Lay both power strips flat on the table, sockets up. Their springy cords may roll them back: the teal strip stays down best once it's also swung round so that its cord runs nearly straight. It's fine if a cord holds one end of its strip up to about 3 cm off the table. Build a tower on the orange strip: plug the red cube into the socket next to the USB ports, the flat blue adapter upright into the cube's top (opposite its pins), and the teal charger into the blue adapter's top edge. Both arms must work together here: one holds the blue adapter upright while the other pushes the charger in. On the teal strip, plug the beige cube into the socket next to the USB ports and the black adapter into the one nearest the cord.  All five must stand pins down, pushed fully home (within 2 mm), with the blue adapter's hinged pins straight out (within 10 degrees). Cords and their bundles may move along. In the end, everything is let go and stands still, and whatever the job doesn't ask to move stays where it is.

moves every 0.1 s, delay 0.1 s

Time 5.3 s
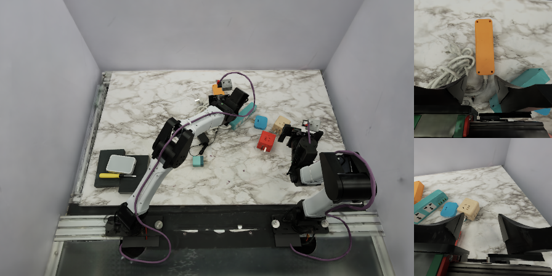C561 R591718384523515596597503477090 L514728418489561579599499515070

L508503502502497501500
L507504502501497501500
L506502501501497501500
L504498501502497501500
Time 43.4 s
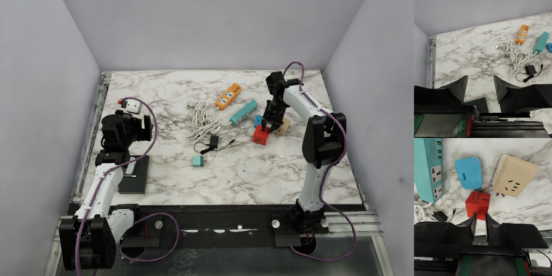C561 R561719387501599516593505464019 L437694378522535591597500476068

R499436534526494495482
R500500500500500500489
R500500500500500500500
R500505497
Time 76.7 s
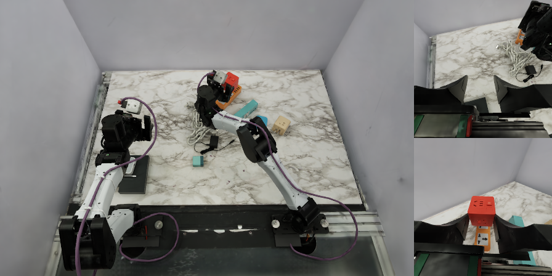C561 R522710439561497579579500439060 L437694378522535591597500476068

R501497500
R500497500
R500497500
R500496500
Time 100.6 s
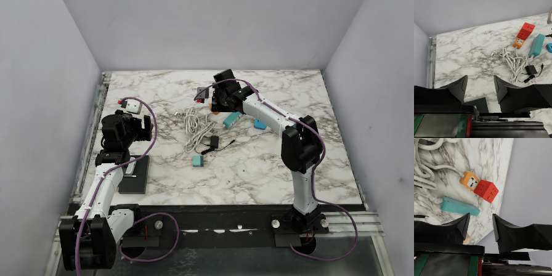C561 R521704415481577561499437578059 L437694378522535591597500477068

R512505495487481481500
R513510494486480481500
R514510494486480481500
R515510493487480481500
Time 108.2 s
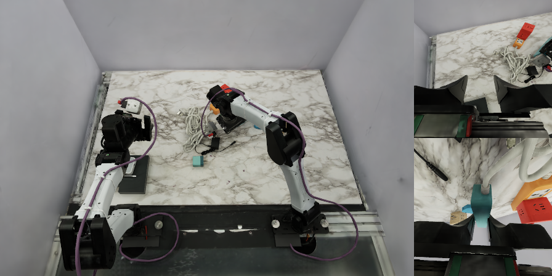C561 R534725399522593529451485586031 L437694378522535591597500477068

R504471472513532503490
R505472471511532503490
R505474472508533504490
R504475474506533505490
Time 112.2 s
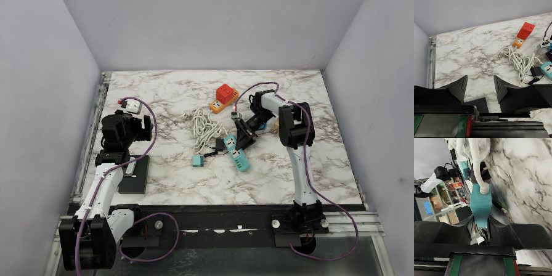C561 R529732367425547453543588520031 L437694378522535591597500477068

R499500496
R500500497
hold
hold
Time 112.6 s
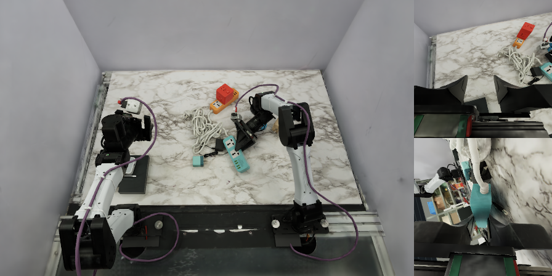C561 R529732366424546453542589518031 L437694378522535591597500477068

hold
R501500499500499498514
R501500499500499498514
R501500499500499498513
R499497501
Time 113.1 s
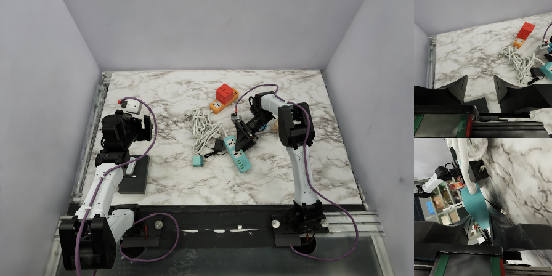C561 R530733366426548452544588519043 L437694378522535591597500477068

R498495501
R498495502
R498495502
R501493504500502502500
R505491506500504502500
R511485511500508502500
R517479515500511502500
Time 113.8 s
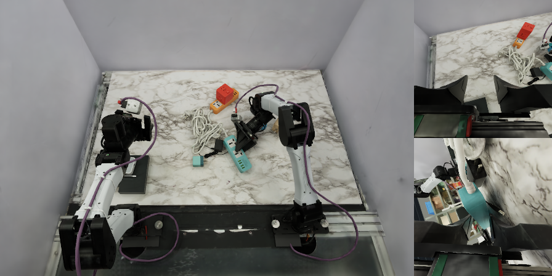C561 R530733366426548452545587519043 L437694378522535591597500477068

R519470516500518502505
R516461515501522502505
R509453513503524503508
R502451518507524504505
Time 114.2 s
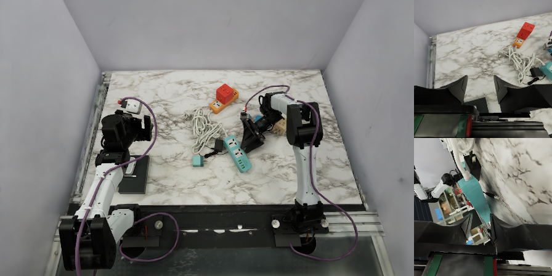C561 R537727367421548462550587506049 L437694378522535591597500477068

R499459518508522504506
R499469518507519504500
R498480516506513504500
R498487516506508504500
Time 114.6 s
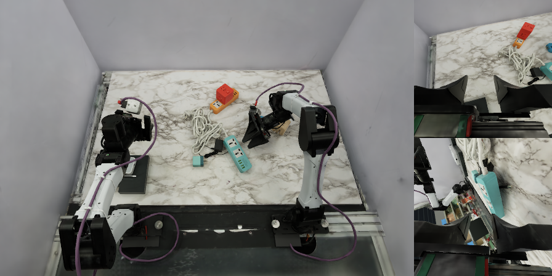C561 R537718369416549477551586499054 L437694378522535591597500477068

R499490514506505504500
R499490511506504505500
R500489509506503505500
R500489509506503505500
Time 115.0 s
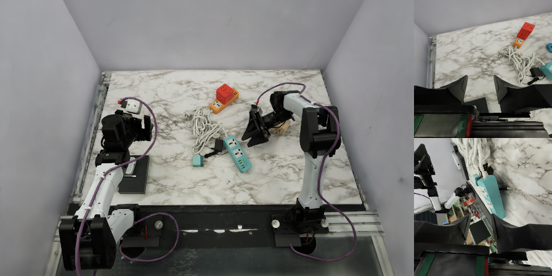C561 R536718370415549479550586497054 L437694378522535591597500477068

R501490507506502504500
R500491505505501503500
R500494503504500502500
R499498501
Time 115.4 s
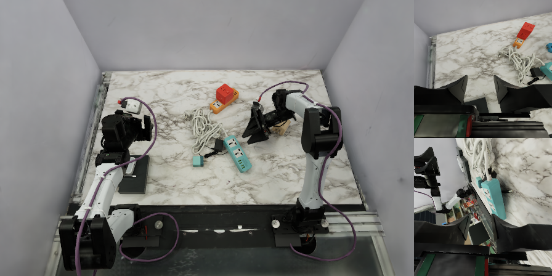C561 R536716372413547484547588501054 L437694378522535591597500477068

hold
hold
R500502499
hold
R500502499
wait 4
R502497501498503498500
R503493504497506496500
R506485508494512492511
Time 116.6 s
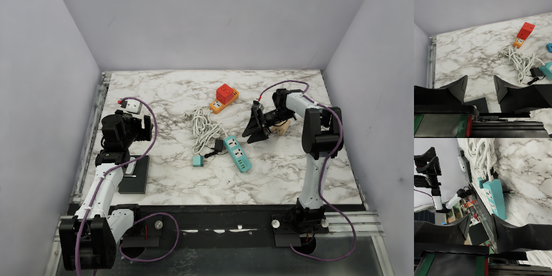C561 R536715372413547484547588500054 L437694378522535591597500477068

R509476513492518489511
R512472517490522486516
R513473519489524485508
R513480519487525485511
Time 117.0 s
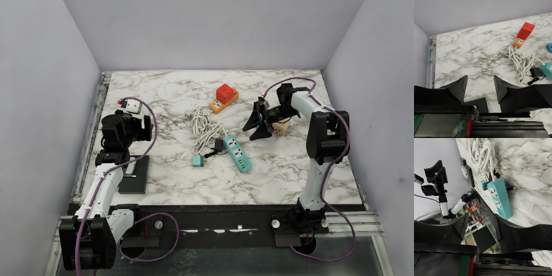C561 R538707375415552494553584488072 L437694378522535591597500477068

R513486520486525484505
R513490521486526484507
R514492522487526483500
R515492524489527483505
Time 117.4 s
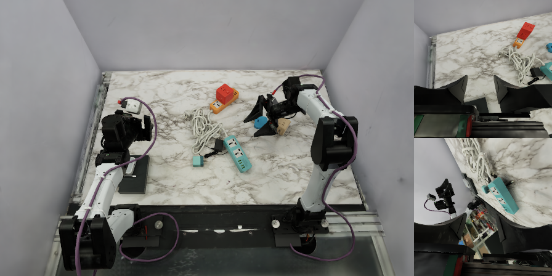C561 R540703377422562502558574466080 L437694378522535591597500477068

R516492526490527483500
R516493528491527483500
R517494529492528483500
R517497528492528483500
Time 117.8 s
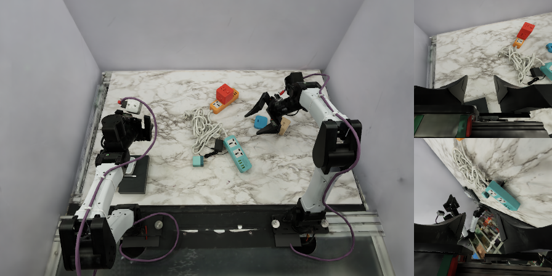C561 R543702381432573509558561446082 L437694378522535591597500477068

R517498527492528483500
R516497528493528483500
R516498527493527483500
R515500525492527483500
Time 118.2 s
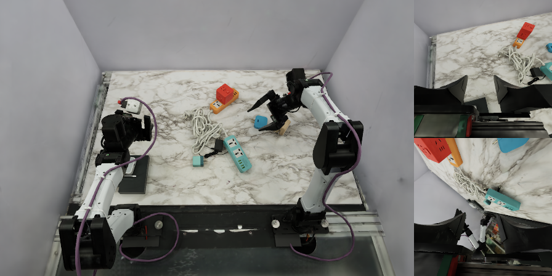C561 R547703386445582516551548429082 L437694378522535591597500477068

R515503523491527483500
R515507521489527483500
R515512520488528483500
R516518520487528483500
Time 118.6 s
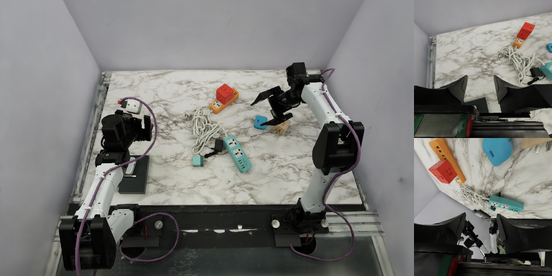C561 R550701391459589521540538416082 L437694378522535591597500477068

R517523520486528483500
R517525519486528483500
R517525519487528483500
R517528518487528482500
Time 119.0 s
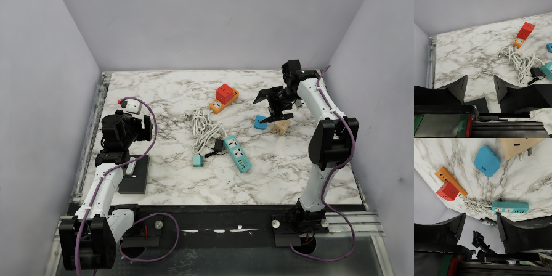C561 R552706396473595517524524406082 L437694378522535591597500477068

R518530517488528482500
R518535517488528481500
R519537515488527482500
R517530512491522484500
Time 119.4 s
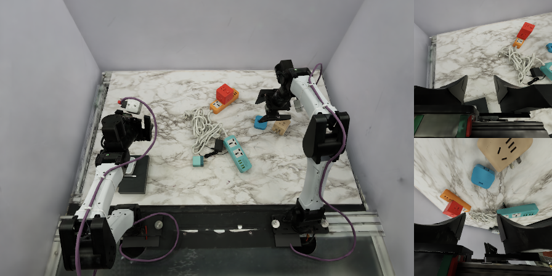C561 R555714400487599510505511401082 L437694378522535591597500477068

R516527510492519486500
R515523509493517486500
R513521510494515487500
R512521508495513487500
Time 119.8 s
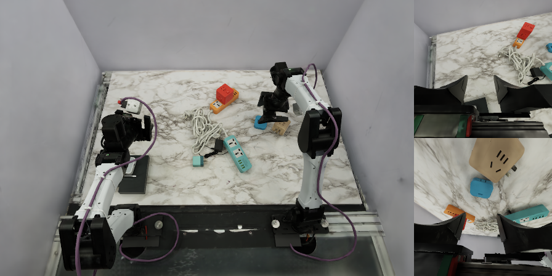C561 R557720403495600505492505400082 L437694378522535591597500477068

R512520504495512488500
R512517504495511489500
R511515505496510490500
R511516506496509490500
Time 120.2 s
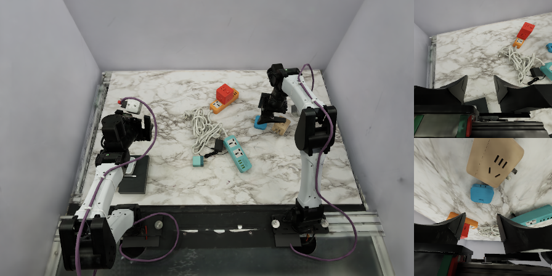C561 R558723404499600502485502401082 L437694378522535591597500477068

R511517504496509489500
R510514503496507490500
R509511501497506491500
R509508500497505492500
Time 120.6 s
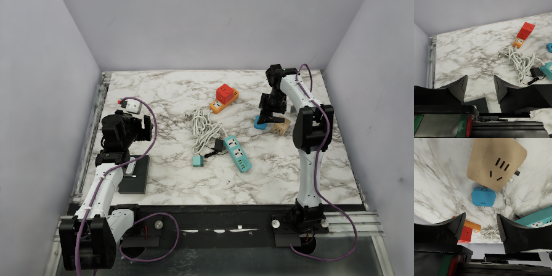C561 R558726405501600500481500402082 L437694378522535591597500477068

R509507500498504492500
R508507500498503492500
R508507501498503492500
R507507501498503493500
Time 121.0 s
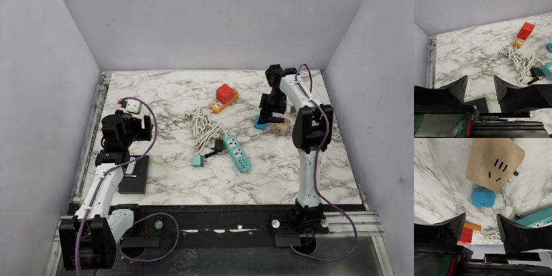C561 R559726405504600499479500402082 L437694378522535591597500477068

R506506500499502495500
R505503499499501496500
R503500499
hold
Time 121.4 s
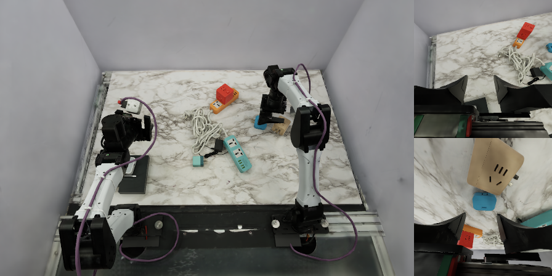C561 R561728405509600498477500403082 L437694378522535591597500477068

hold
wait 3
R497507499500501501500
R495514497500503501500
R495515496
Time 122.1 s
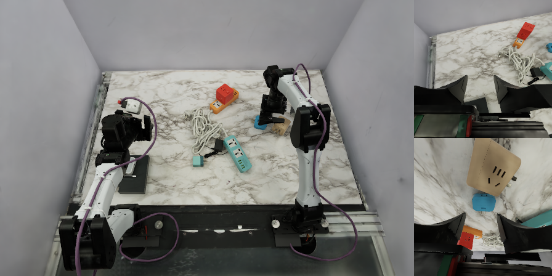C561 R560728405509600497476499403082 L437694378522535591597500477068

R496518497
R498515501502502502500
R499514503503501502500
R499511503502501502500
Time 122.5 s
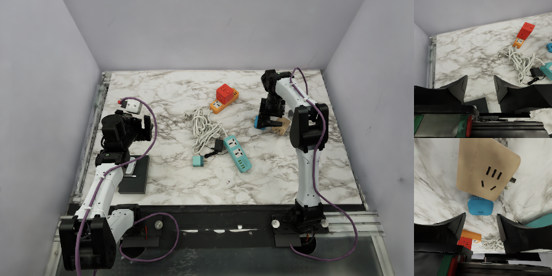C561 R560733403510599495475498403082 L437694378522535591597500477068

R498509503503501502500
R498509504503501502500
R499512502
R499511501
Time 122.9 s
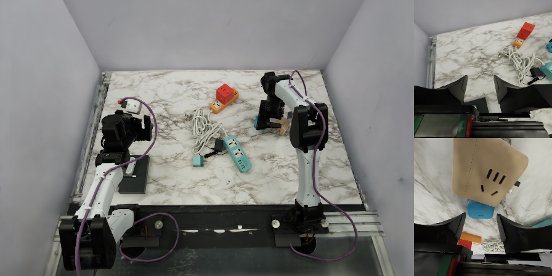C561 R560736403510599496475499403082 L437694378522535591597500477068

R499510502
R499508501
R499506501
R499505500500500501460
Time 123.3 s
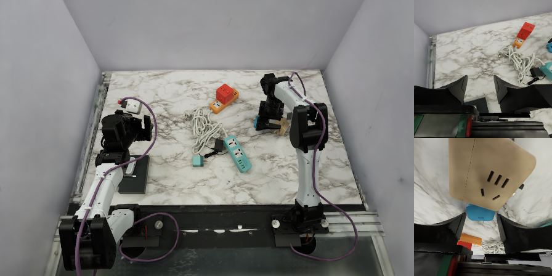C561 R560737404510600497475500403082 L437694378522535591597500477068

R499504500500500501460
R499504500500500501460
R499504500500500501460
R499504500500500501460
